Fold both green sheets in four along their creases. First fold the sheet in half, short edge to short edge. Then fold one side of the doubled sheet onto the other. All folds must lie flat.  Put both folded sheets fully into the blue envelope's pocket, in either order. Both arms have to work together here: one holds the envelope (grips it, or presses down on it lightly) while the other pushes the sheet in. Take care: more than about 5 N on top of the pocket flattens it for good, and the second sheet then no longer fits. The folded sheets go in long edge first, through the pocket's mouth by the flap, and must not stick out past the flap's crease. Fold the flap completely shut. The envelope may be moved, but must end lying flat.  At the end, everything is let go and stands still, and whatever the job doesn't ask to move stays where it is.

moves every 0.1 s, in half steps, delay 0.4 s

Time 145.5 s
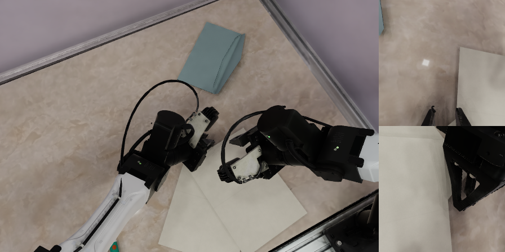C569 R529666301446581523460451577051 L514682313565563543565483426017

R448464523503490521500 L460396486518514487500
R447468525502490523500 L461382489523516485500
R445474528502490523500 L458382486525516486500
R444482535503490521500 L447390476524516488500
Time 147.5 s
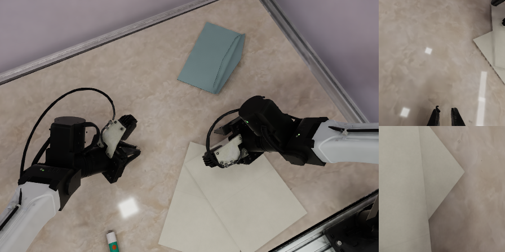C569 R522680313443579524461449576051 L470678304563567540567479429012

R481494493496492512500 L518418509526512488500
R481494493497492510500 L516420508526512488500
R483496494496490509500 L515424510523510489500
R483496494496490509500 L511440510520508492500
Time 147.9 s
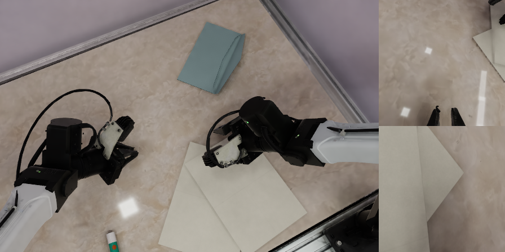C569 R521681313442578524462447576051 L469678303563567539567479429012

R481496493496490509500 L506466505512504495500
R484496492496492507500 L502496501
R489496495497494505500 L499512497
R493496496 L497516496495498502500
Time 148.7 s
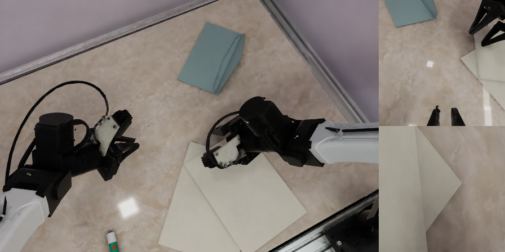C569 R519681312438575522461446575051 L471666305569557544562485423012

R500496504 L498512499
R500496504 L498512499
R500496504 L498512499
R500496504 L498512499
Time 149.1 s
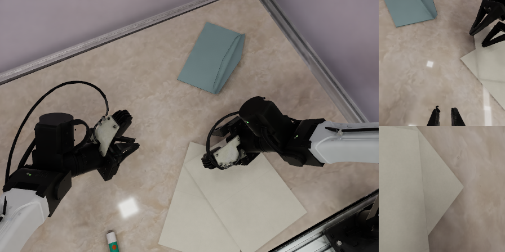C569 R519681312437575520461447575051 L471666305569557544562485423012

R500496504 L498512499
R500496504 L499510497
R498496504 L501510498
R498496504 L501506498
R498496504 L501504498
R498498504
R498498504
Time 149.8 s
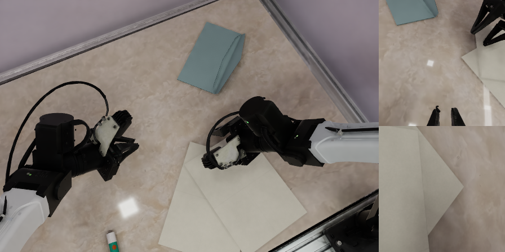C569 R519681312437575520461447575051 L471667305569558544562485423012

R498496504
R498498504
R501478498 L525500504
R501458494 L547500504499502502500
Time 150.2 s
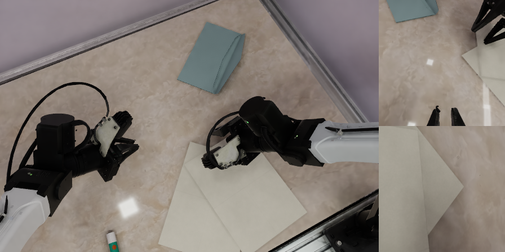C569 R519681312437575520461447575051 L471668304568559544562484423012

R504438488 L568500507499504502504
R502422487 L584494511503506504500
R502422483 L589484515505506503508
R506432479 L583480517505502503505
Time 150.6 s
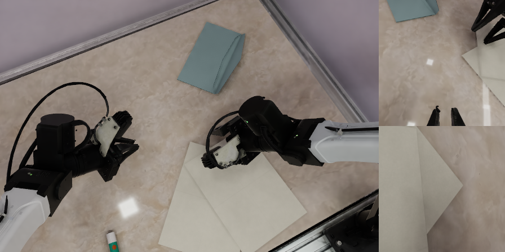C569 R519681312438576521461447575051 L471668304568559544563484424012

R527462455492498489505 L573480519505500503508
R544486430488498480500 L569484519504500502505
R545502424486496479500 L555486516
R553512417486498475505 L555488514503500504505
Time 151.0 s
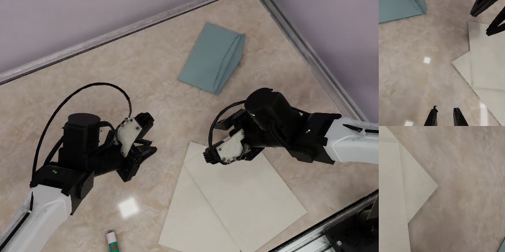C569 R520669312437574523462445574051 L482670304568561540561484422018

R562522417483500471505 L556488513
R561526423485500472500 L554484514
R568528418483500471505 L559484512504502502500
R576532415482500469505 L562484511
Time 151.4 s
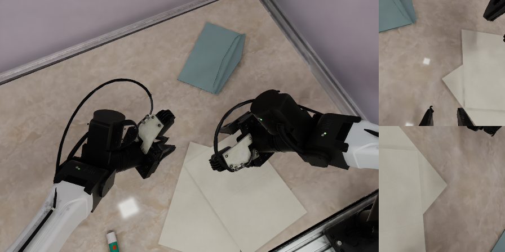C569 R523664306440578520458448575056 L492670306568562540560484422025

R572534420482500469500 L554484514
R576534415483500467506 L557486511504502502509
R579536414484502465506 L563486509504502502509
R575534422485502468500 L555484510504502502506
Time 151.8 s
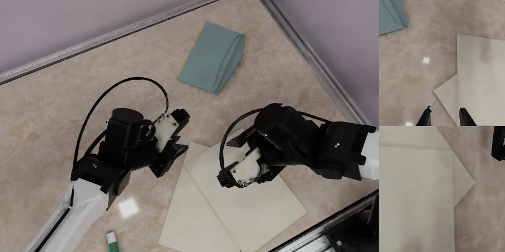C569 R529663296448584516453456576062 L499671306567563539560485421029

R580534422483502467505 L561484508
R583534423484504465505 L561484508503502504500
R577534427485502468500 L555484512
R576532429487502469506 L547486508504500502507
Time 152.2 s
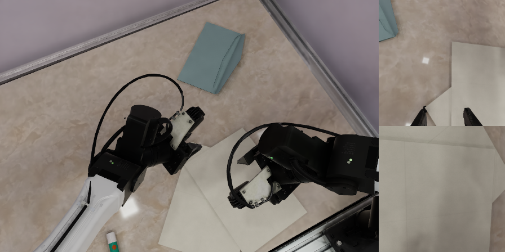C569 R536664286457590510446466577069 L507671308567564538559486421037

R573530440488504470505 L539492502502500501507
R568528445489504472500 L532492503502500501505
R562528453490504475500 L530488506
R556526461492504476500 L526486506
